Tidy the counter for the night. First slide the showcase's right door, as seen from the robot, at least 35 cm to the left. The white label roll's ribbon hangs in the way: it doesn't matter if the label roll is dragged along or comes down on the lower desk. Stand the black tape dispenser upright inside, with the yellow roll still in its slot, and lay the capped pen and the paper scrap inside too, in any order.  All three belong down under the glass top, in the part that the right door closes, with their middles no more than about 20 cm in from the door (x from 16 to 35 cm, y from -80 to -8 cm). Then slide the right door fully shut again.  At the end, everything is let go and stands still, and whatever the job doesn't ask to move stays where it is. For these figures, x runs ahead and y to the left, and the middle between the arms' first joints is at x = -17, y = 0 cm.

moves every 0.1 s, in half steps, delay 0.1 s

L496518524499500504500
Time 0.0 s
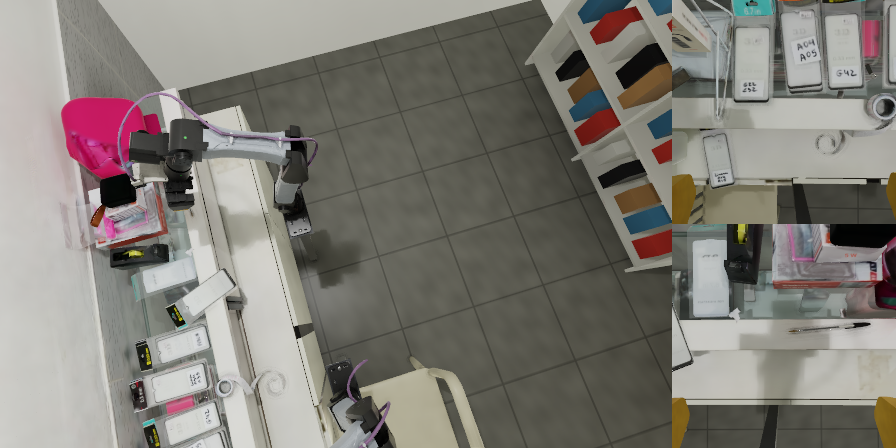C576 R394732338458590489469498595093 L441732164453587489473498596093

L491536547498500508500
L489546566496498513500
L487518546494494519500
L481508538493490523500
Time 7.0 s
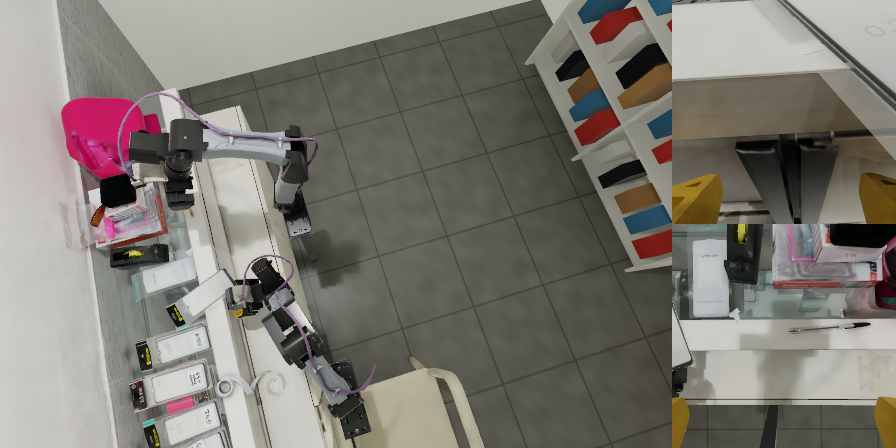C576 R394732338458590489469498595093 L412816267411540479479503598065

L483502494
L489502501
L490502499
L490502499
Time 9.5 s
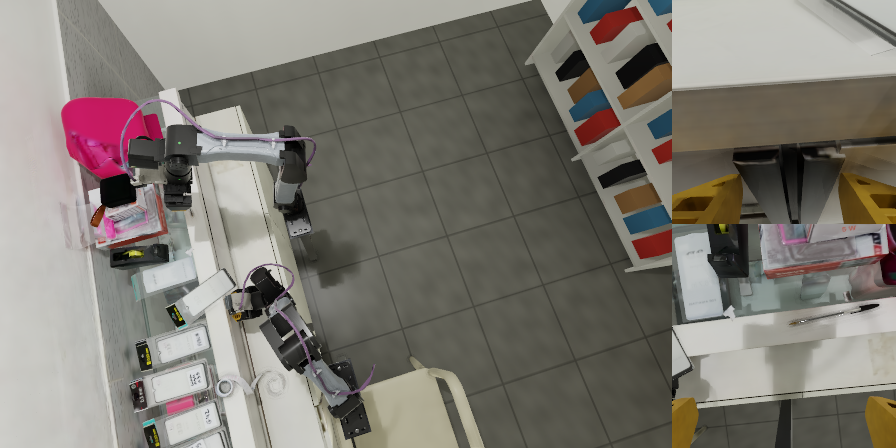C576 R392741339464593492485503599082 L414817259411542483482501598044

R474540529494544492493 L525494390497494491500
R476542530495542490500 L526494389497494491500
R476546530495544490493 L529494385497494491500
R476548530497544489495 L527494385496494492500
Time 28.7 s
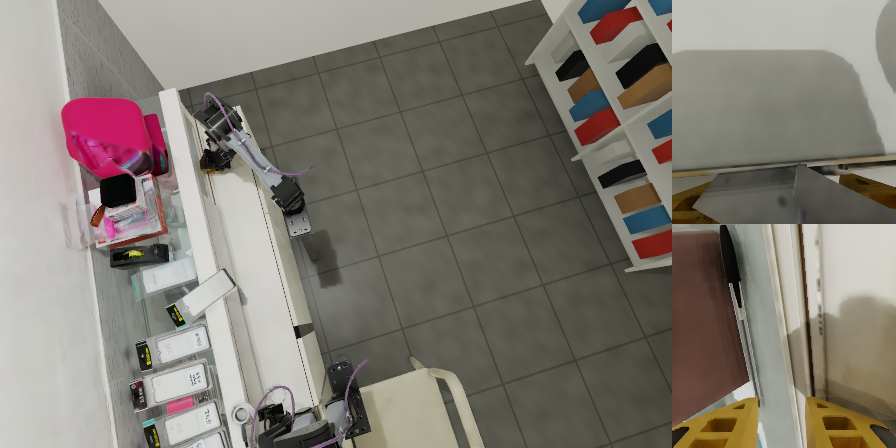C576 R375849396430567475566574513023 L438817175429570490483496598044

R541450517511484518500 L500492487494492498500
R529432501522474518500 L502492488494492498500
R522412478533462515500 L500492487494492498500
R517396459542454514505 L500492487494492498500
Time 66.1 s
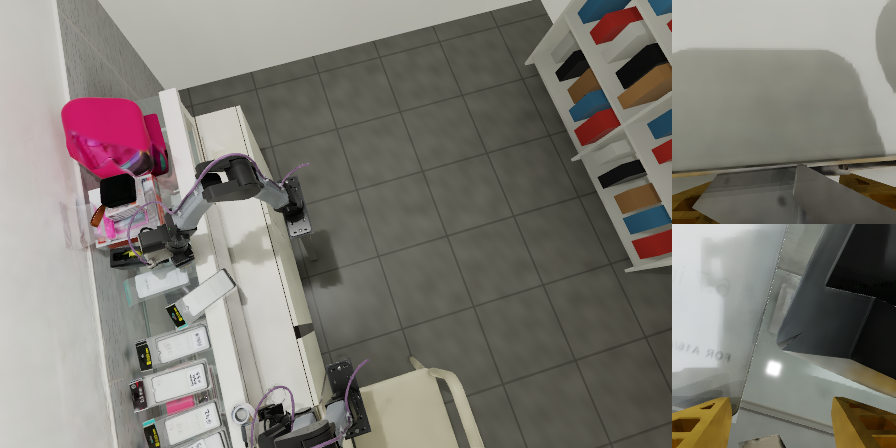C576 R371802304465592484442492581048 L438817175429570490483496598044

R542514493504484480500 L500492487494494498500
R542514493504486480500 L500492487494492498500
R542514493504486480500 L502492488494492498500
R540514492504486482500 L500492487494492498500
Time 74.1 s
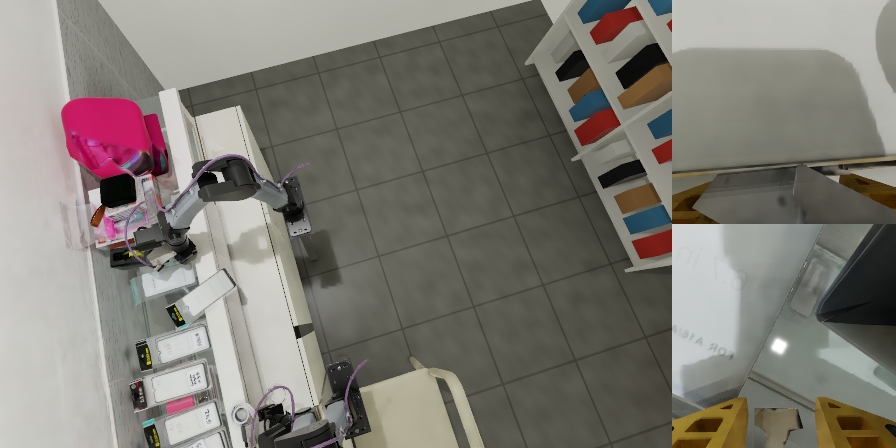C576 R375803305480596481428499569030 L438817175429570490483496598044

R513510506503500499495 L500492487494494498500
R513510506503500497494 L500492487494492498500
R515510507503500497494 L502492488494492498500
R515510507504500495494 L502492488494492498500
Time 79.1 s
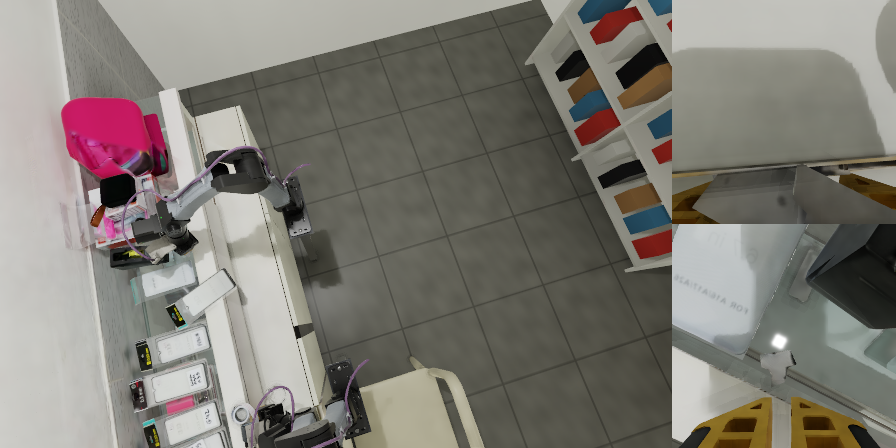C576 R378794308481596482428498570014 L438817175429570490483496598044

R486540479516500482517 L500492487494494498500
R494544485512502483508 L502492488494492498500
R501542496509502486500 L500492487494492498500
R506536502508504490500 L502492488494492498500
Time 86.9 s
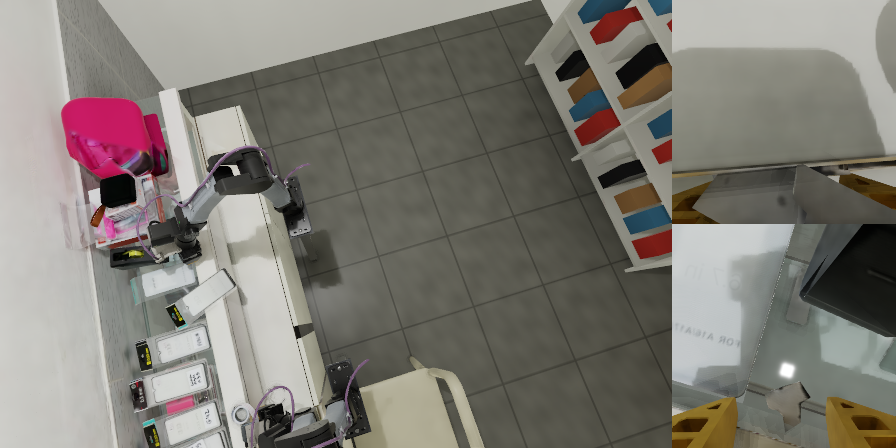C576 R378800306467591477442500582042 L438817175429570490483496598044

R497466501498496508500 L500492487494492498500
R496470501498498508500 L500492487494492498500
R497482501 L500492487494492498500
R499494502 L500492487494492498500
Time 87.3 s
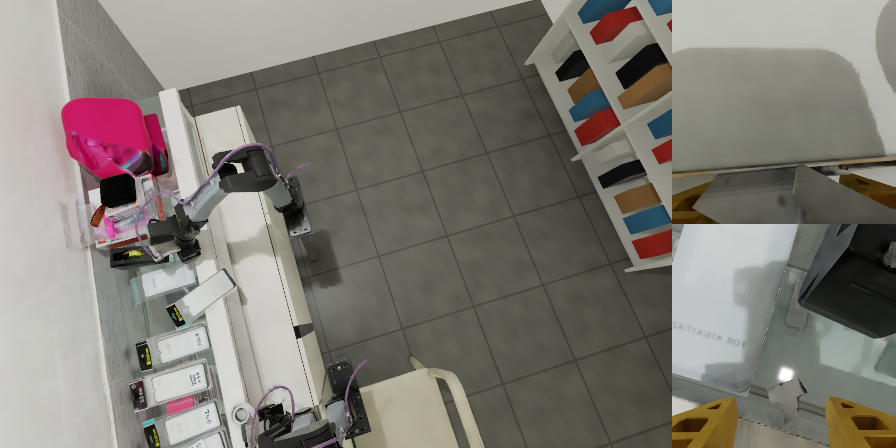C576 R377796306464590476442498581042 L438817175429570490483496598044

L502492488494492498500
L500492487494494498500
L500492487494492498500
L500492487494492498500
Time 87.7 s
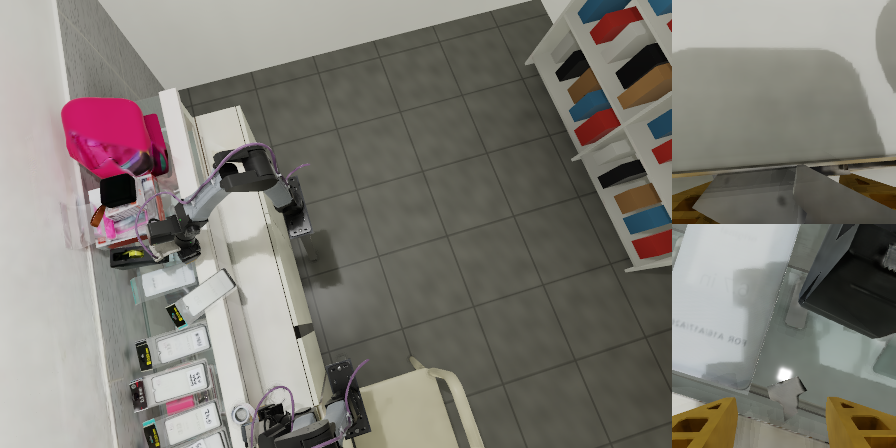C576 R378796306464590476441498581042 L438817175429570490483496598044

R498506499505490491496 L502492488494492498500
R496514501512480483500 L500492487494492498500
R493520502516474478494 L500492487494492498500
R493528502516472476494 L500492487494492498500
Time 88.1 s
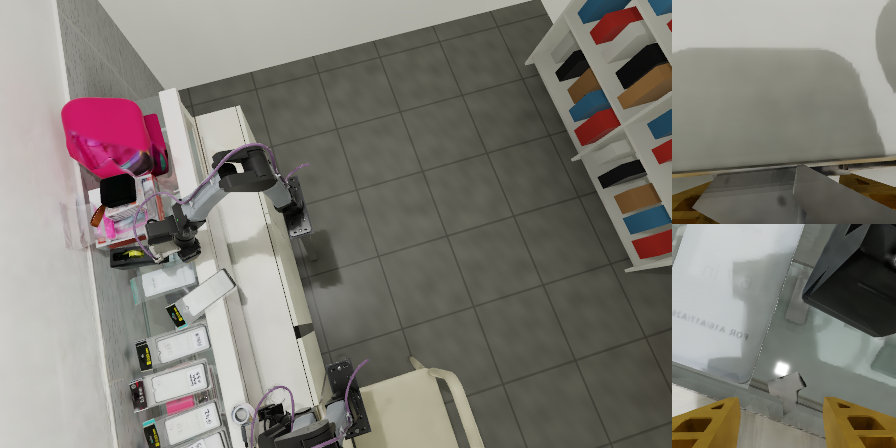C576 R376796305468592478436496577037 L438817175429570490483496598044

R506534506514476475494 L500492487494492498500
R511534504511482480500 L500492487494492498500
R508532502505490485500 L500492487494492498500
R503526499501496490500 L500492487494492498500
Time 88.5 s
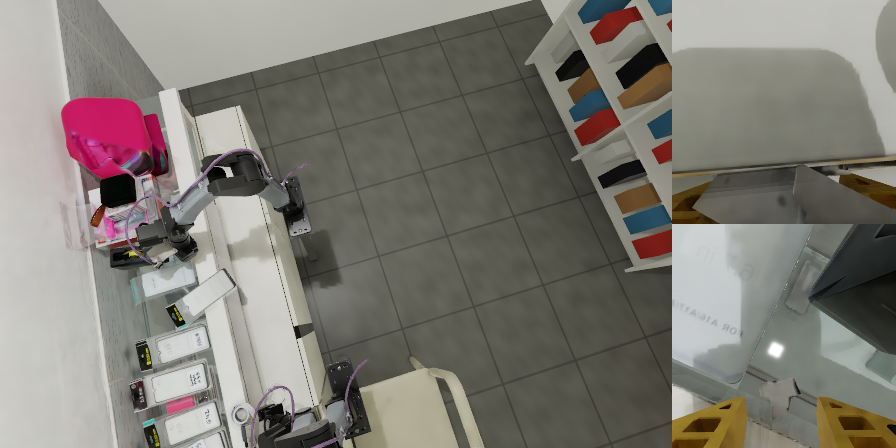C576 R377799306477596482428497570032 L438817175429570490483496598044

R499522497501498492500 L500492487494492498500
R497520497498500493500 L500492487494492498500
R497520497498500493500 L500492487494492498500
R497520497498500493500 L500492487494492498500
R497518497498500493500 L500492487494492498500
R497518497497500495500 L500492487494492498500
R497518497 L500492487494492498500
R497518497497500495500 L500492487494492498500
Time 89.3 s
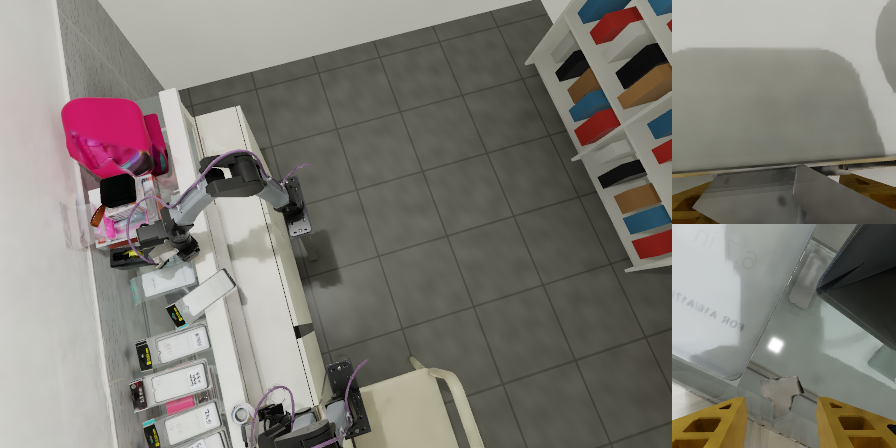C576 R378800306479596482428497569032 L438817175429570490483496598044

R494514498 L500492487494492498500
R492506498 L500492487494492498500
R493498496 L500492487494492498500
R493496496 L500492487494492498500
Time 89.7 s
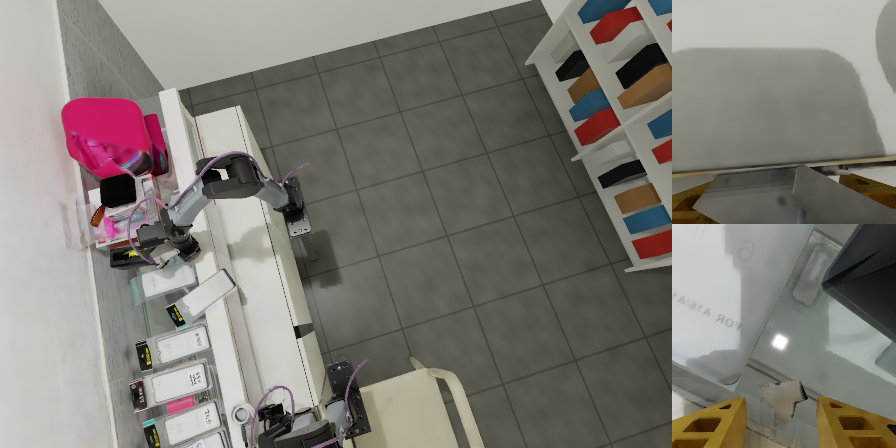C576 R378802306482597481428499569032 L438817175429570490483496598044

R495496496 L502492488494492498500
R494498498 L502492488494492498500
L500492487494492498500
L500492487494492498500
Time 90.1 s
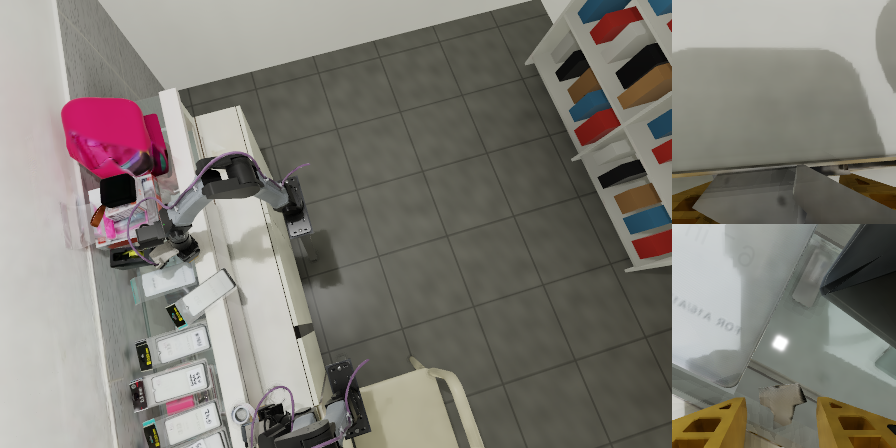C576 R377802306481596481428499569032 L438817175429570490483496598044

L500492487494492498500
L500492487494494498500
L500492487494492498500
L500492487494492498500
L502492488494492498500
R500504500 L500492487494492498500
R501508498 L500492487494494498500
R501512498 L500492487494494498500
R500514500 L500492487494492498500
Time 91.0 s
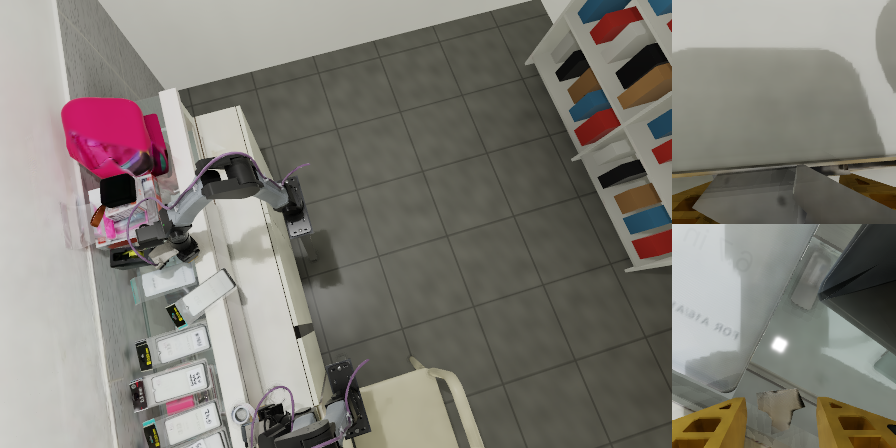C576 R376803306480596481428499569032 L438817175429570490483496598044

R502514501 L500492487494492498500
R504512499 L500492487494492498500
R506510500 L502492488494492498500
R508510502 L502492488494492498500
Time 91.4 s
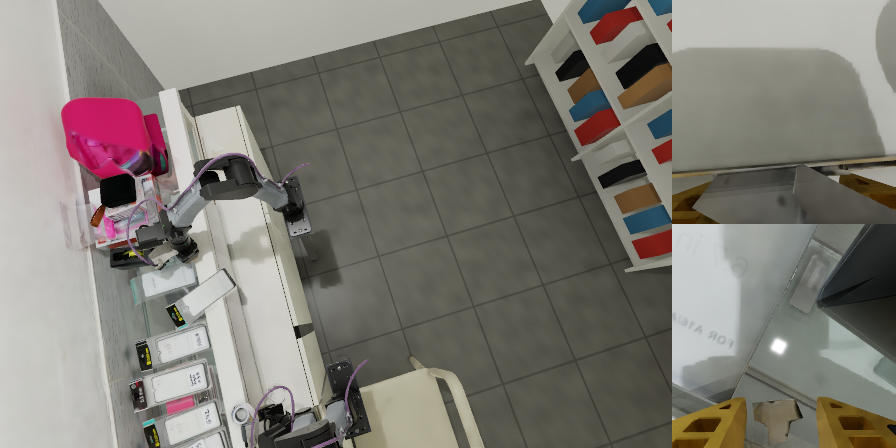C576 R376803305480596481428499569032 L438817175429570490483496598044

R510510503 L500492487494492498500
R510510503 L500492487494492498500
R511510504 L500492487494492498500
R511510504 L500492487494494498500
R511508504 L500492487494492498500
R511508504 L500492487494492498500
R511508504 L502492488494492498500
R513510506 L500492487494492498500
R516512507500500494500 L500492487494494498500
R520514511 L502492488494492498500
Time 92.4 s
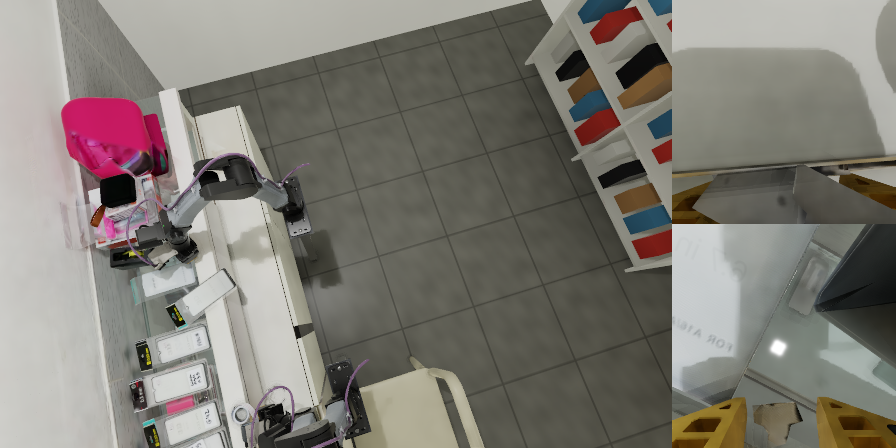C576 R375803305479596480428499569032 L438817175429570490483496598044

R523516514 L502492488494492498500
R523516514502500494495 L500492487494492498500
R523516514502500492495 L500492487494492498500
R523516512505500491500 L502492488494492498500
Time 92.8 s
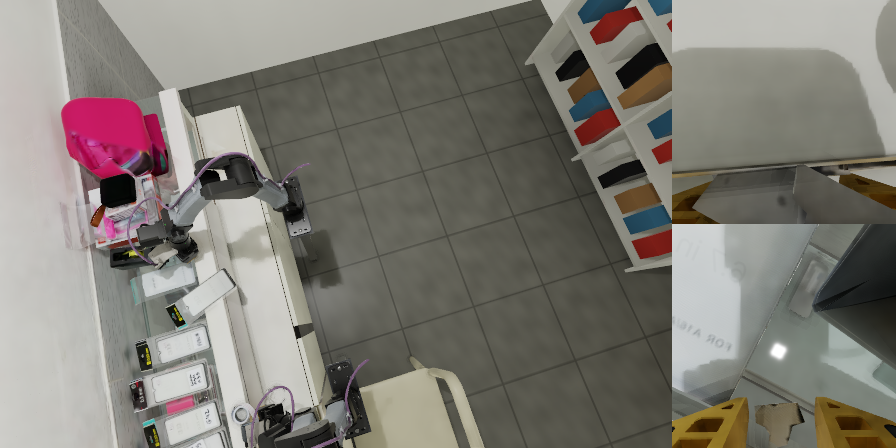C576 R375803306478595479428499569028 L438817175429570490483496598044

R523516512505500491500 L502492488494492498500
R523516512505500491500 L500492487494494498500
R525516512505500491500 L500492487494492498500
R525516512505500491495 L500492487494492498500
R525516512505500491495 L502492488494494498500
R525516512505500491500 L500492487494492498500
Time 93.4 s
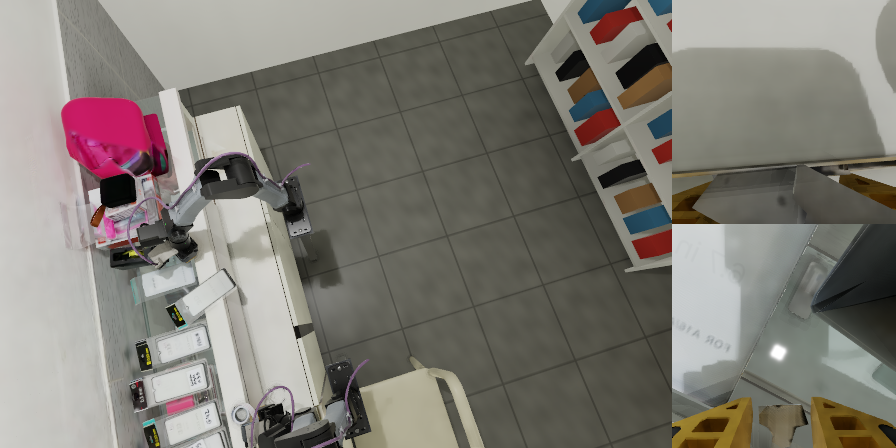C576 R375803305477595478428499569024 L438817175429570490483496598044

R525516512506500489500 L500492487494492498500
R523516512505500491500 L500492487494492498500
R522514511505500491500 L500492487494492498500
R522514511505500491500 L500492487494492498500
R523514512505500491500 L500492487494492498500
R522514511505500491500 L500492487494492498500
R523514512505500491500 L500492487494492498500
R523514512505500491500 L500492487494492498500
R523514512505500491500 L500492487494492498500
R522514511505500491500 L500492487494492498500
R522514511505500491500 L500492487494492498500
R522514511505500491500 L500492487494492498500
R522514511505500491500 L500492487494492498500
R522514511505500491500 L500492487494492498500
R522514511505500491500 L502492488494492498500
R522514511505500491500 L500492487494492498500
R522514511506500489495 L500492487494492498500
R522514511504500489495 L500492487494492498500
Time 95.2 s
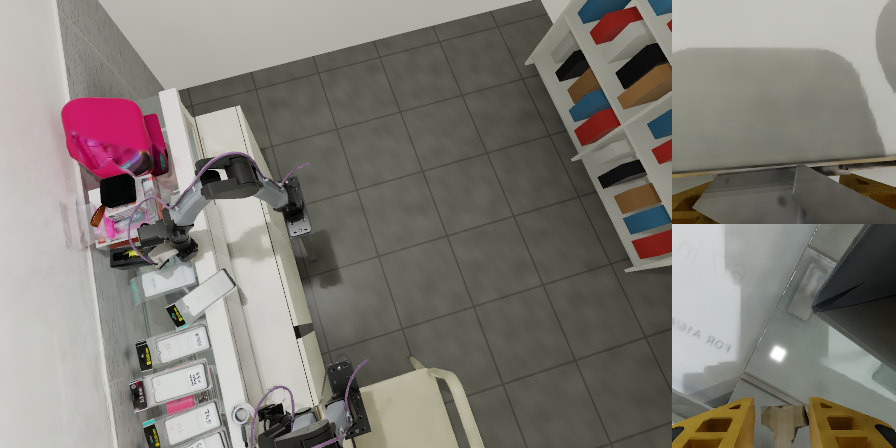C576 R375803305477595478428498569022 L438817175429570490483496598044

R522514511506500489500 L500492487494492498500
R522514511506500489500 L500492487494494498500
R521514513506502489500 L502492488494492498500
R521514513503502490507 L500492487494492498500
R521514513503502490500 L500492487494492498500
R522514511505502491500 L500492487494494498500
R522514511505502491500 L500492487494492498500
R522514511505502491500 L500492487494492498500
R514508509504502493500 L500492487494492498500
R509504505504502495500 L502492488494492498500
R504496501504502495500 L502492488494494498500
R498488499504502495500 L500492487494492498500
R500472500504502495500 L500492487494492498500
R498456499 L500492487494492498500
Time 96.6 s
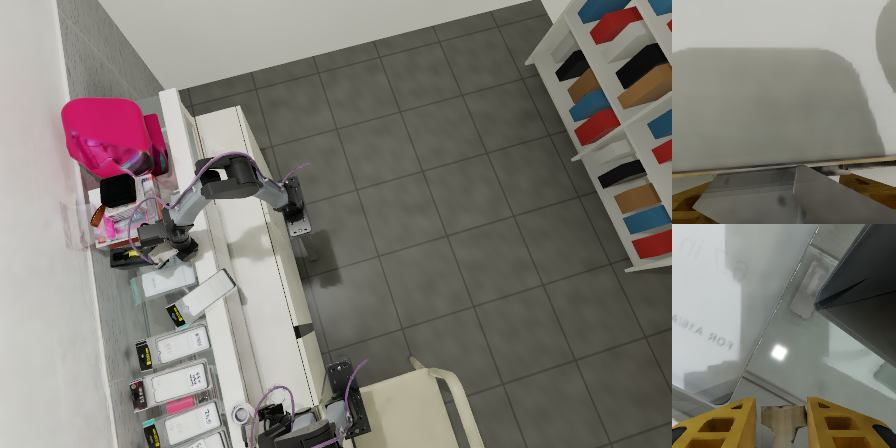C576 R376803306479595478427499569022 L438817175429570490483496598044

R512434514 L502492488494494498500
R529418528 L500492487494492498500
R529424526 L500492487494492498500
R517438518 L500492487494492498500
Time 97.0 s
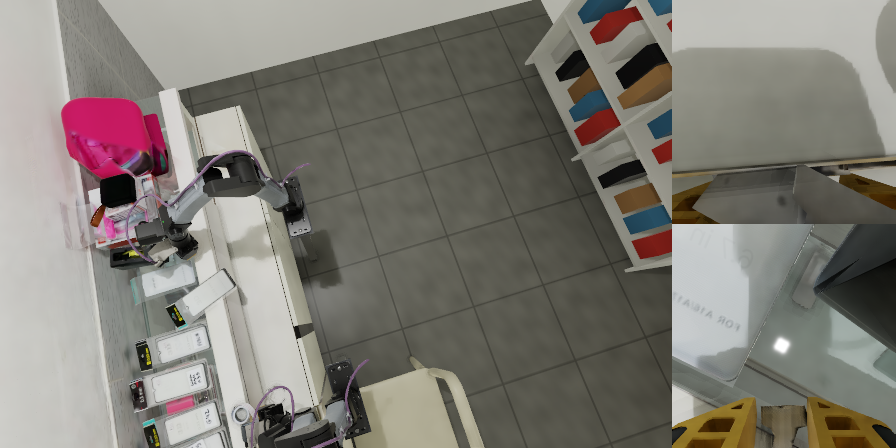C576 R380798309483597480428501569021 L438817175429570490483496598044

R497458503498500508500 L500492487494492498500
R488468498497500510500 L500492487494492498500
R482466496496500511500 L500492487494492498500
R480466496496500513500 L502492488494492498500
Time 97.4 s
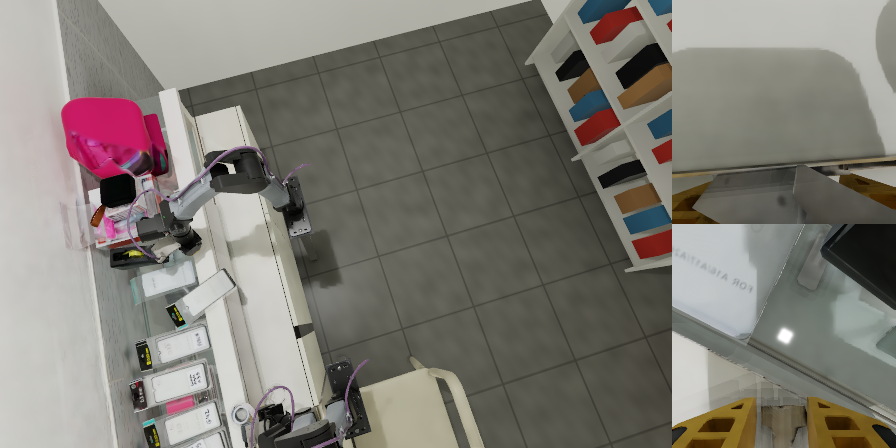C576 R382797310485597481428502569021 L438817175429570490483496598044

R480466496496500513500 L502492488494492498500
R480468496496500511500 L500492487494494498500
R485476495497500510500 L500492487494494498500
R487486496 L500492487494492498500
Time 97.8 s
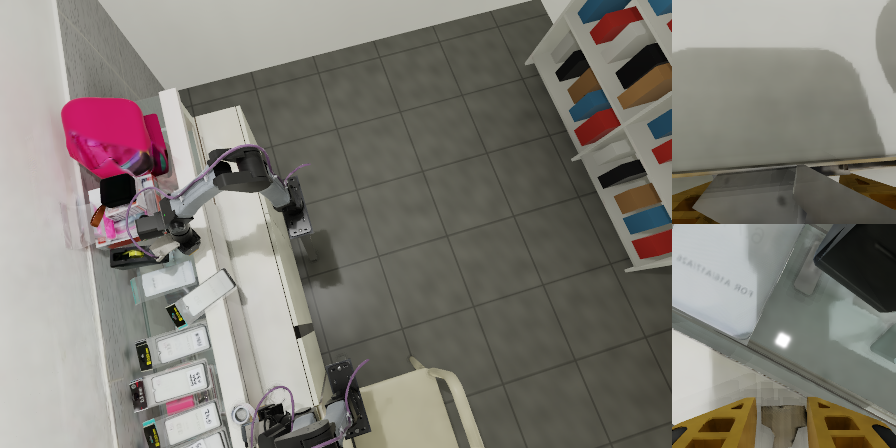C576 R381794310482596480428501569021 L438817175429570490483496598044

R489490496 L500492487494492498500
R489492496 L500492487494492498500
R490494497 L500492487494492498500
R494496498 L500492487494492498500
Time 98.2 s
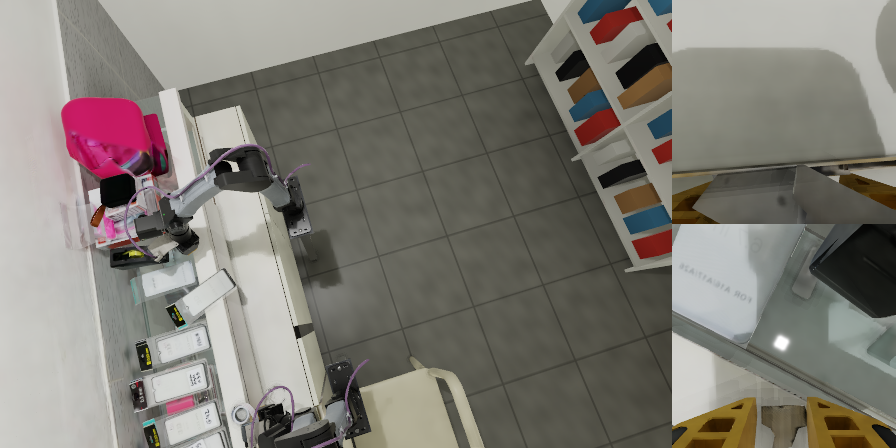C576 R380793309480596480428500569021 L438817175429570490483496598044

L500492487494492498500
L500492487494492498500
R510502526496508507500 L500492487494492498500
R523504552491514516500 L500492487494492498500
R537508569487518519500 L502492488494492498500
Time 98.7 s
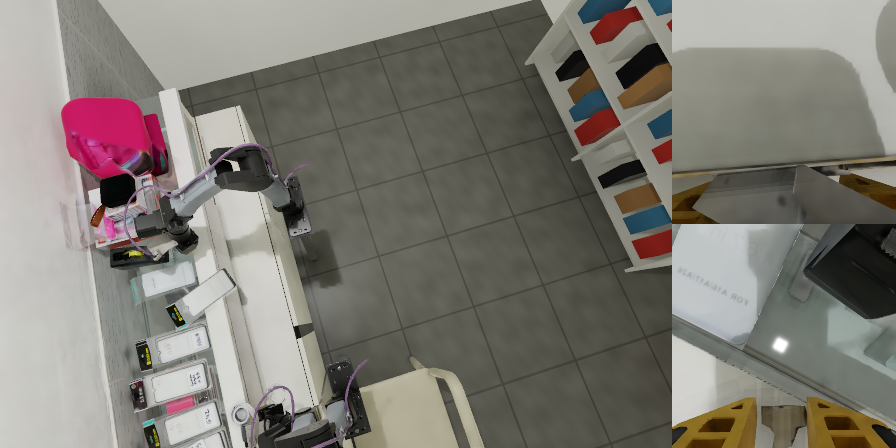C576 R381792313476595479430498572021 L438817175429570490483496598044

R540512572484520522500 L500492487494494498500
R532512563481518525500 L500492487494492498500
R529514560479516525500 L500492487494492498500
R528512557479514525500 L500492487494492498500
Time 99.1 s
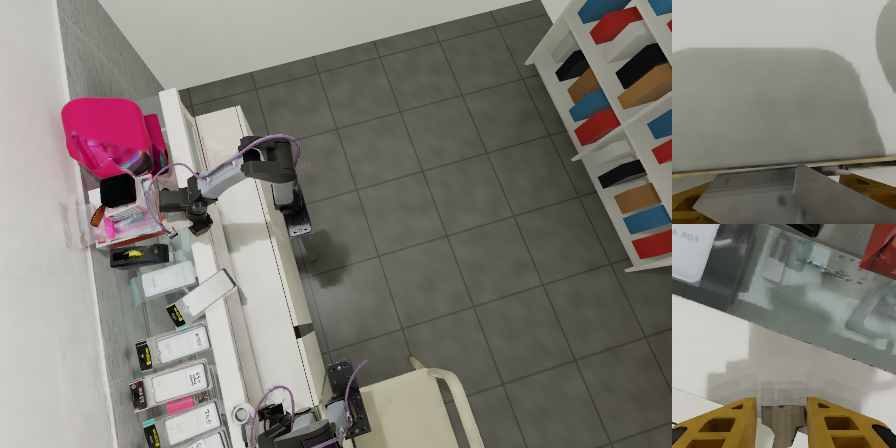C576 R389793328463590478441496581021 L438817175429570490483496598044

R528510557481514527500 L502492488494494498500
R528510555481512527500 L500492487494492498500
R526520555481510527500 L500492487494492498500
R520528555481506527500 L500492487494494498500
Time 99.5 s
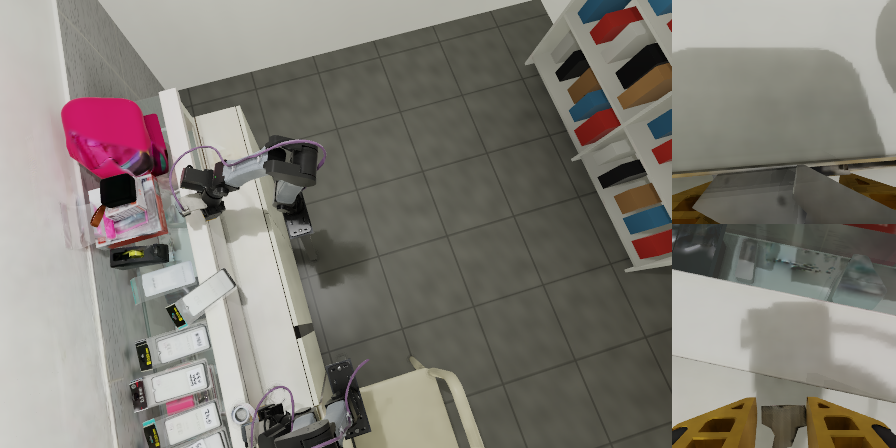C576 R394794341449583477453496588021 L438817175429570490483496598044

R520536555481504527500 L502492488494492498500
R510546545482496528500 L500492487494492498500
R498554537486490529500 L500492487494492498500
R492566531486486529500 L500492487494492498500
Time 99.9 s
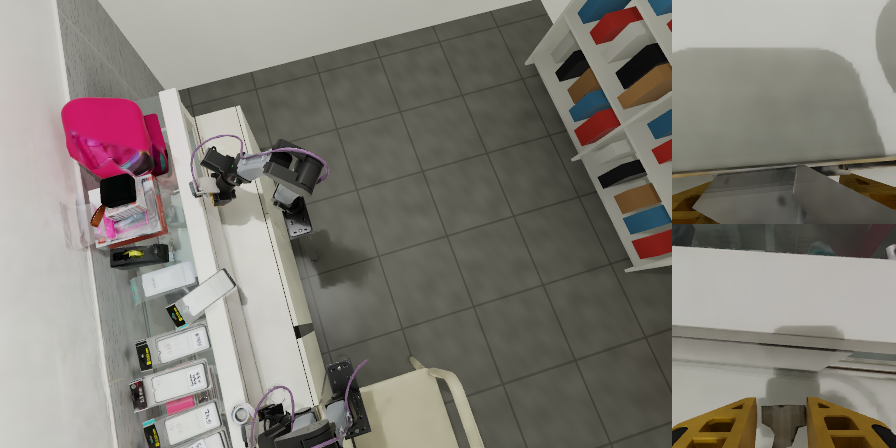C576 R397802353440576475461500592021 L438817175429570490483496598044

R491544514491486527500 L500492487494492498500
R485540514493486529500 L500492487494494498500
R480540517494486532500 L500492487494492498500
R487564527491488527500 L500492487494492498500
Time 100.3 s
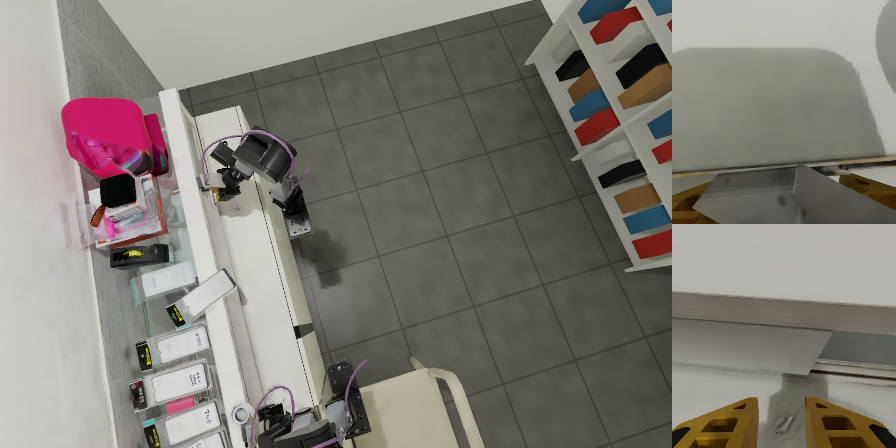C576 R396811359435570471460501592019 L438817175429570490483496598044

R500500500500500500500 L500492487494492498500
R500500500500500500500 L502492488494492498500
R495486496 L502492488494492498500
R513526492490502491500 L500492487494492498500
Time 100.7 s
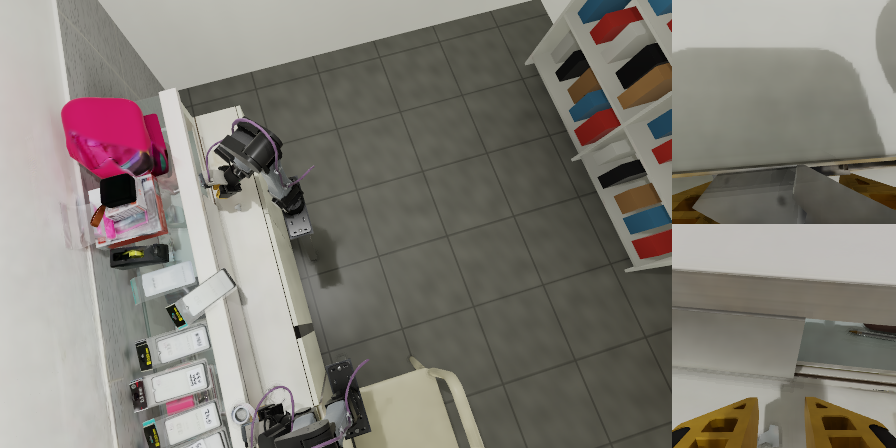C576 R395812362432567472460497591019 L438817175429570490483496598044

R520528483489502490500 L500492487494492498500
R515518486492502493500 L500492487494492498500
R515518486492502493500 L500492487494492498500
R523528487494514487514 L500492487494494498500
